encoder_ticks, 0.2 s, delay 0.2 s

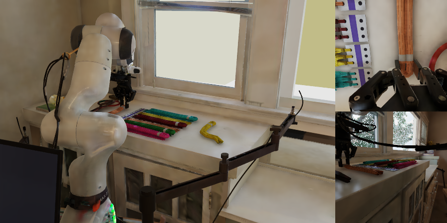R joints 5 31 9 -86 -3 116 32, 681 151 20, -2 2 -100, 30 95 1, 30. Camera -790 -459 513, 92 24 -32, 25 -97 1
2106,2395,2147,1067,2009,3371,2413,30

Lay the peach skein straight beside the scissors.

2112,2421,2143,1100,1989,3372,2416,42
